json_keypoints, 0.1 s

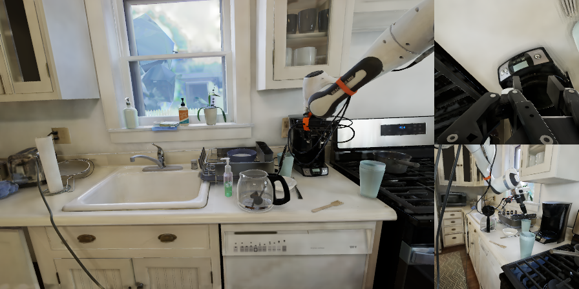R 674 -200 200, 17 -35 -92, 89 46 -1, 36. Camera 49 677 453, 85 -47 -23, -49 -87 -4
{"arm": {"points": [653.5, -157.8, 310.5, 649.3, -212.8, 200.3, 699.2, -186.7, 199.7]}}

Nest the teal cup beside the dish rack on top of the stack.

{"arm": {"points": [704.3, -140.2, 294.7, 705.7, -202.1, 188.1, 757.2, -180.1, 190.7]}}
